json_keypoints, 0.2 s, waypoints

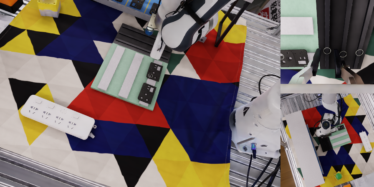R 386 -178 29, 0 0 -100, 1 -100 0, 26. Camera 399 423 743, -1 -49 -87, -94 -30 18
{"arm": {"points": [385.8, -177.8, 149.4, 386.1, -154.9, 29.4, 386.5, -201.3, 29.5]}}

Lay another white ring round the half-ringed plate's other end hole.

{"arm": {"points": [386.9, -178.0, 145.3, 387.0, -155.0, 25.2, 387.3, -201.8, 25.3]}}
